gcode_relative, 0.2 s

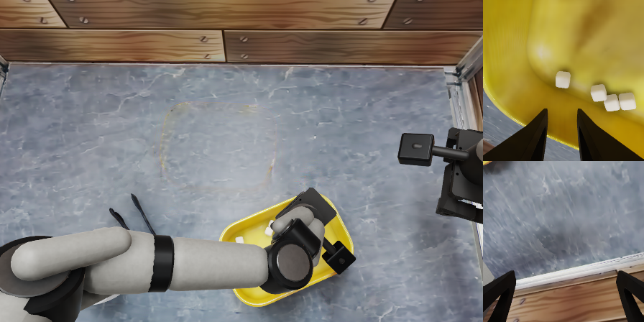R 423 -333 207, -1 0 -100, 96 -27 -1, 89. L 397 -111 69, 31 -3 -95, -66 71 -24, 26. Camera 254 -24 777, 33 4 -94, 4 -100 -3

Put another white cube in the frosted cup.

T2 G91 G1 X2.4 Y-1.4 Z-5.9 A-0.2 B-0.5 C-0.2 S27.5
